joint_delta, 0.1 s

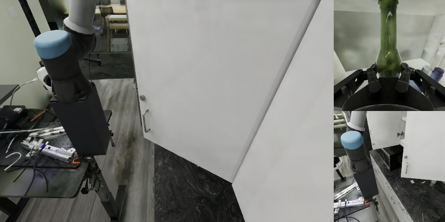R joints -191 -64 111 -213 -96 2, 723 -31 928, 93 -28 -25, -29 -96 0, 56. Camera 356 -639 1037, 5 77 -64, 100 -7 0

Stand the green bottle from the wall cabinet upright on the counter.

R510441593467490503460
